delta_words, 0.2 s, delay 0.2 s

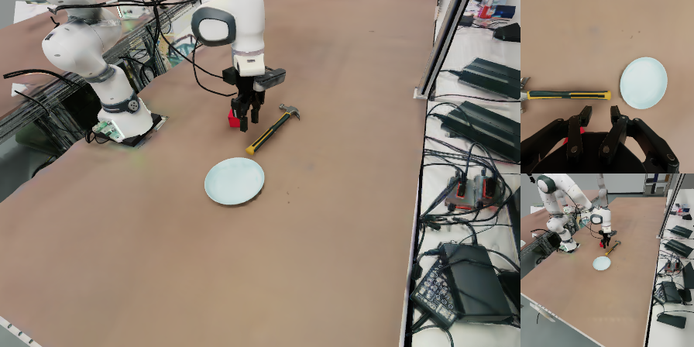R -93 546 695, -11 98 -15, -55 -18 -82, 39. Camera 646, -8 75 66, 99 11 0

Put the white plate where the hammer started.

R right 29 up 2 near 63 tipnear 4 cw 12 tipleft 4 close 12
